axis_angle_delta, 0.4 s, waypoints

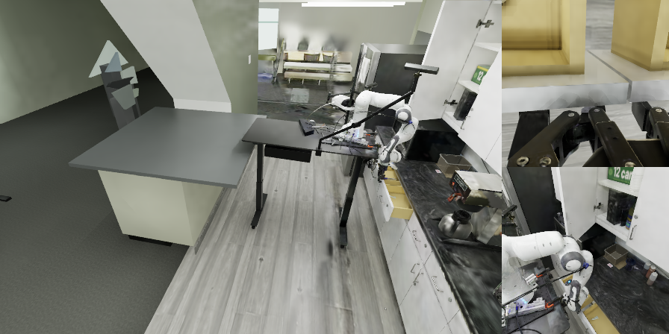R 298 -100 -66, 1 -21 -98, 9 -97 21, 34. Camera -323 -2318 1355, -24 81 -54, 96 28 0

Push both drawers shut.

position: 9.3 0.7 0.2; rotation: -0.23 -0.95 0.19 17.4; gripper: 3.3
